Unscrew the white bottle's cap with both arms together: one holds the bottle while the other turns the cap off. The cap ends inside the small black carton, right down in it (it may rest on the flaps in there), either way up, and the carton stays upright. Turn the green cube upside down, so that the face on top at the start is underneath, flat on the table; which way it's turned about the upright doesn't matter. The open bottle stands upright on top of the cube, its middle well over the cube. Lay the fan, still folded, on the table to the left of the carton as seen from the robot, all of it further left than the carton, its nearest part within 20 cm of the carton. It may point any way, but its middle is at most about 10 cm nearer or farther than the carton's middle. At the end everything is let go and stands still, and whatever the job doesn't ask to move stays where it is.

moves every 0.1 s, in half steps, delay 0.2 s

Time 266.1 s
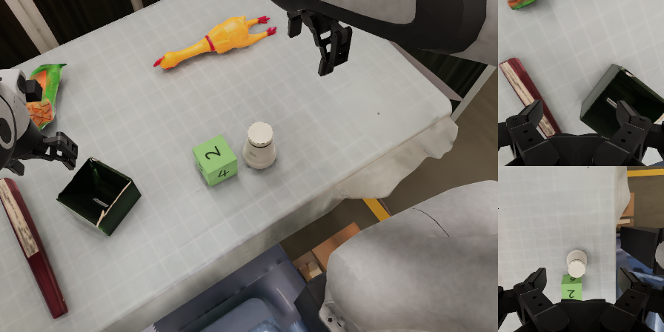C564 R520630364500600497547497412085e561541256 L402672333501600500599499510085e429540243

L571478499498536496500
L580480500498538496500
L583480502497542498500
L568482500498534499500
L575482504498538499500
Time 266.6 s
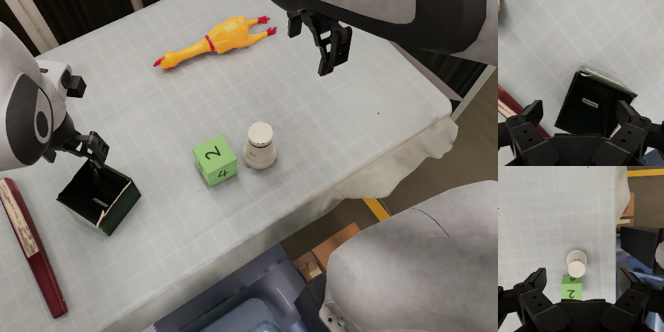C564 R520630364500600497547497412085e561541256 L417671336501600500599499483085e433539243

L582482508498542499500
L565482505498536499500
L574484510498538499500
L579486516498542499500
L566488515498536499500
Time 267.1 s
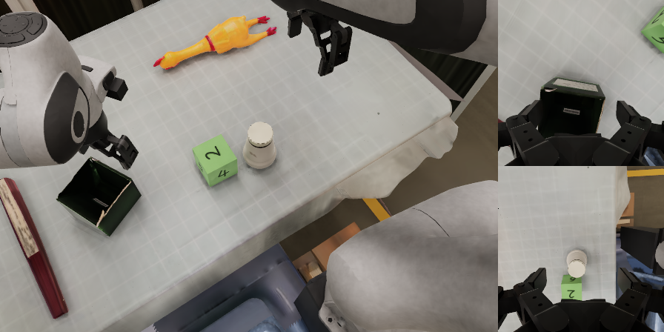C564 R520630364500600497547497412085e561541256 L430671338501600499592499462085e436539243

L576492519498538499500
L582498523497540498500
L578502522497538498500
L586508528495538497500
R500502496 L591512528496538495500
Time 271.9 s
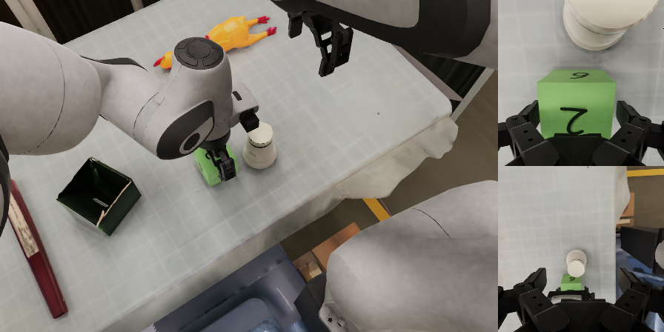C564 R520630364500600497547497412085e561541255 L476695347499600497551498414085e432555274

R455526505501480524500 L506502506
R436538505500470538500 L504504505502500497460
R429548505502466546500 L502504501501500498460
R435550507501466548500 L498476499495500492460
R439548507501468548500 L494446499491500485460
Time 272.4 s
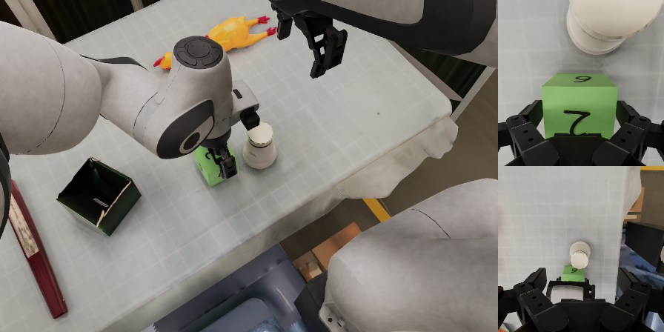C564 R513632364488599497557504418085e563542257 L477694348500600499551499414069e431555274

R456538510501476536500 L493442496491500485460
R457534513501478536500 L473428495487500475460
R456534515504476540500 L459420491482496468460
R453536515505472545500 L450418486483494459490
R454540516507472546500 L445422487486490454490
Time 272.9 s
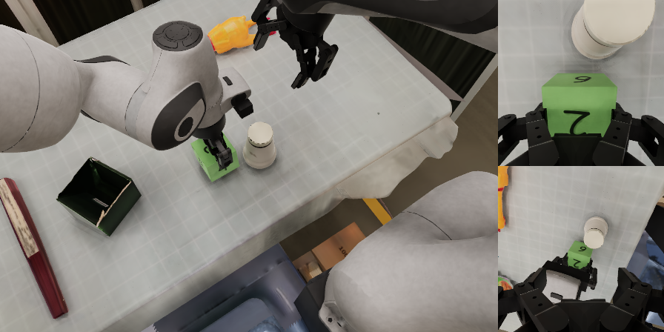C564 R506637363467594493567518428085e569542261 L477689350511599495552490415058e427554272

R457540516507474546500 L448432484495488452490
R459540517507474546500 L457444478502486452490
R462538516509474546500 L469454474511486452490e454476434
R465538518509476546500 L477462472518486455490e453482436
R466538521510478544500 L481470474525488459490
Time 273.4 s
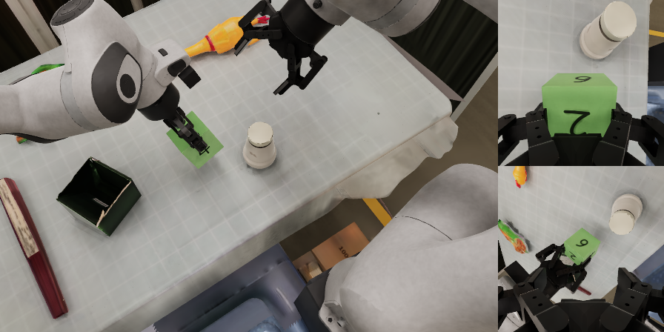C564 R496640362439578485570544444085e574542270 L466675352544590494554469422058e413551262

R468538520511478542500 L480472476530488462490
R468536520514478542500 L483474478533488462490
R470534522514476542500 L487474483537488459490
R471532524514478542500 L494472487539490456490
R471534527515478540500 L496470491543492454490
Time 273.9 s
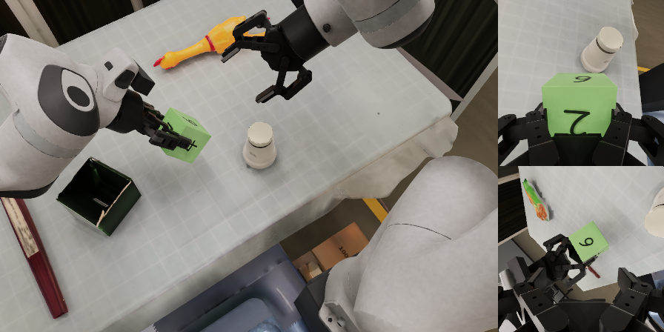C564 R489644361420556477560569459085e574541283 L460670350561578514555471421058e399553252

R472538530517478537500 L500464493545492450490
R472544530520478536500 L501460494547494451490
R471550531522478533500 L501454494549494451490
R471558531527478529500 L501448494549494451490
R467572531532476524500 L499442494550494453490
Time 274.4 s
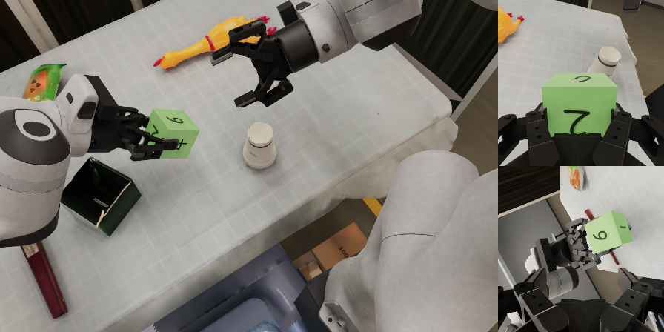C564 R482643359410528468538587469085e561540297 L456669350574560532553478418058e378566243

R464584525529476525500 L496440495552494454490
R464584520525478525500 L494440494551496459490
R471568520519482526500 L495444492547496463490
R477550521517486525500 L498446492541498469490
R482534522515492521500 L502450489535500474490
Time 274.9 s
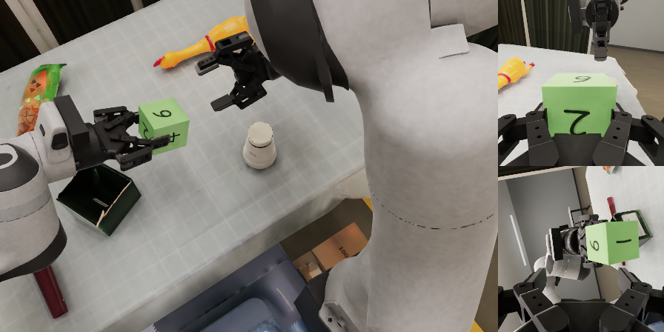C564 R473649358412511454518598489085e519549312 L452662351583527548552488416058e359595230

R486526522513494517500 L503454488529500480490
R487524520510498514500 L503458488526502485490
R488526519510498514500 L504462486525502487490
R488528519510498514500 L502464485525502487490
R489532517510498514500 L500466486523502486490e499530471
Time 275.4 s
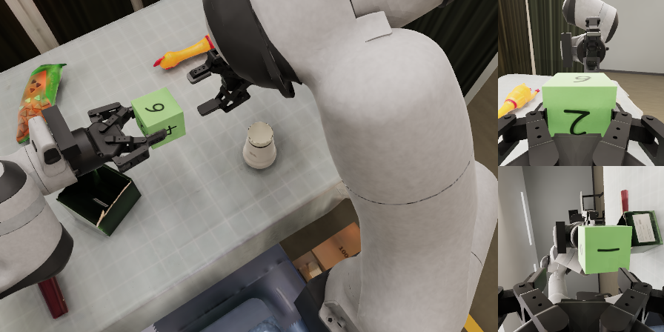C564 R469650358415504448508600495085e512556319 L452658351585511552553493415058e356611223

R495534520506500509500 L498470487519500488490e500520474
R498536522504504505500 L496472491514500492490
R504534524503506502500 L495476492510500495490
R504532524504506500500 L497478493509500494490
R506528525504506500500 L496478495509500494490
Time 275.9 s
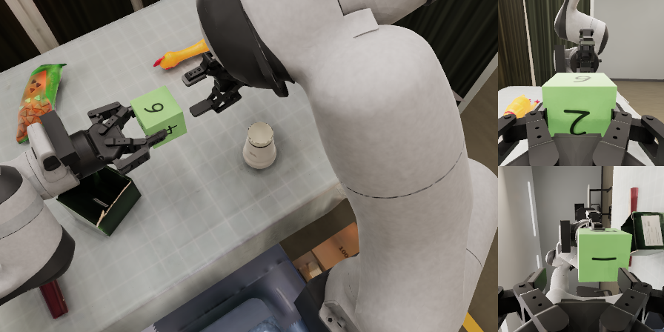C564 R466650357417500444501600498085e510558321 L453656350585504552552497415058e355615220

R504528524504506500500 L494478494508500495490
R505526519503506499500 L493480496508500495490
R504522512 L495484497
R501514506 L498490499
L502496501
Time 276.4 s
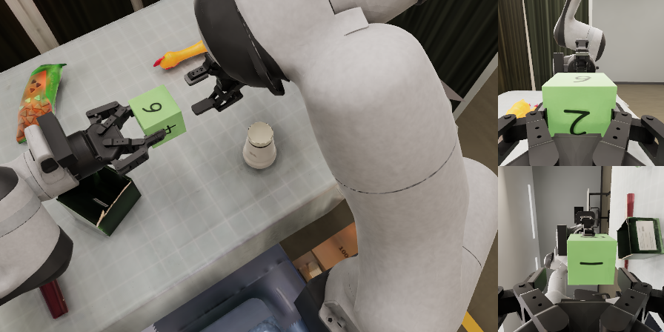C564 R467653359416501446501600499085e510560323 L452654349586501552552498414058e355615220

R497496501 L504498500
R498492499 L504500500
R498492499 L504500500
R499494497 L504502500
R499494497 L504502500
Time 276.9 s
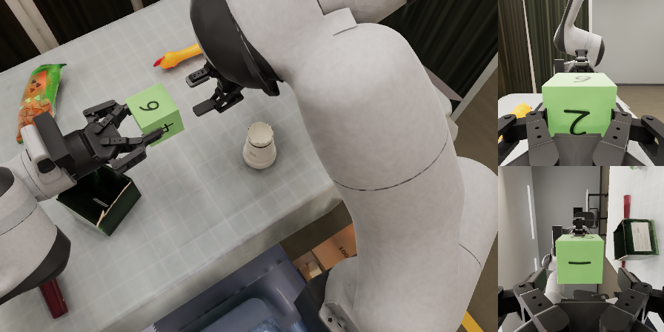C564 R467654360416501447501600500085e508561324 L452653349586500552552499414058e355615219

R499494497 L503502499
R499494497 L503502499
R499494497 L503502499
R499494497
R499494497
R499494497
R501494498
R501496498
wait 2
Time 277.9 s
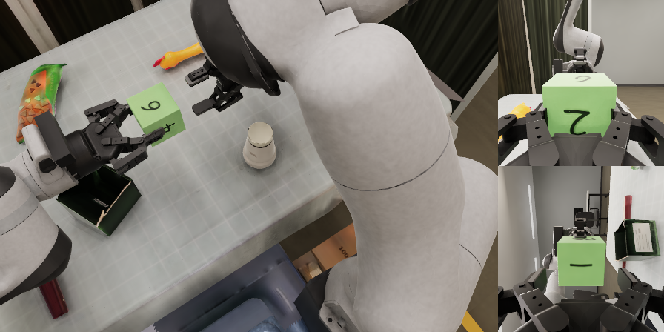C564 R467654360415501447501600500085e509561324 L452653349586500551551499414058e355616219

R502502497
hold
hold
hold
hold
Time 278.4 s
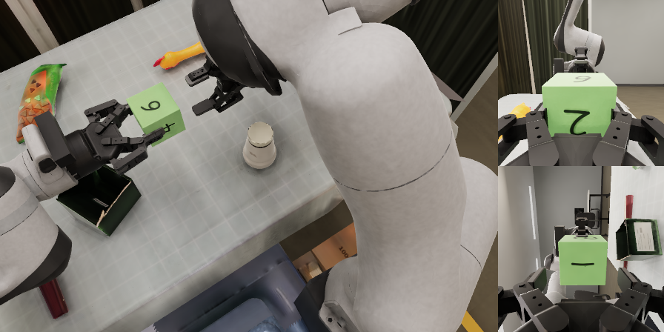C564 R467653360415500447501600499085e509561324 L452653349586500552552499414058e355616219

hold
Le501470510
Le505442519
Le508414529
L499504497500504507490e513388536
L496506500499506509490e520370543
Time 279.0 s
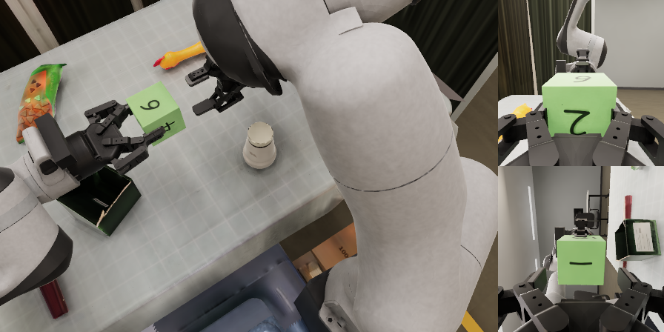C564 R467654360415501447501600499085e509560324 L453653349584497554554498416058e356612220

L492506502499504509490e526364545
L493506503497502508490e533370546
L494506501e536384541
L498504499e538402538
L498504499e538418533
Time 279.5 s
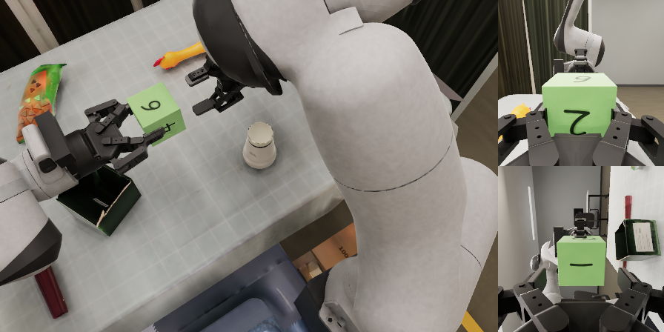C564 R467654360415501447501600499085e509560324 L453653350586501551551499414058e360593227

L497506498e537430532
L494506499500496496490e538436533
L494504501e544436535
Le551432539
Le560428544
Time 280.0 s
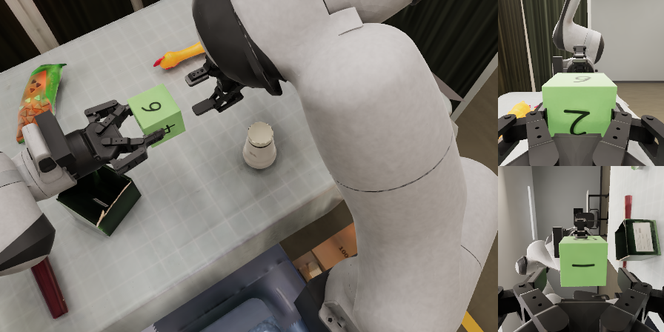C564 R467653360415501447501600499085e509560323 L452654349586501552552499414058e368577234

L503498502e568424547
L504500500e575422546
Le579426547
Le580432545
L498502496e580440542
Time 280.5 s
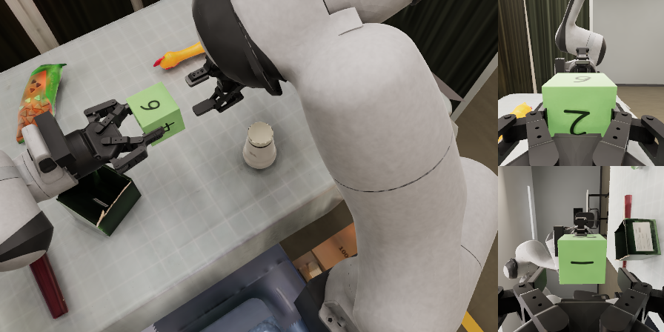C564 R467654360415501447501600499085e509560323 L452653350585500552552499415058e378565241

L498502496e578450541
Le578458541
Le577464543
Le577470543
hold
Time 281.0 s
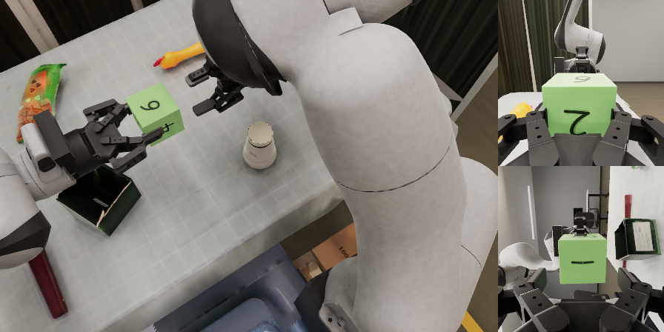C564 R467654360415501447501600499085e509560323 L452653350585502552552500415058e392555248

hold
hold
hold
L497502498
L498502499
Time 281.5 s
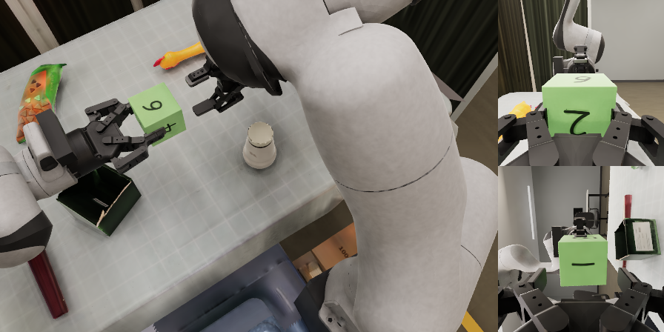C564 R467654360415501447501600499085e509560323 L453653350586502552552500414058e401551252

L501502498
L506502499
L506504499
L506504499
hold
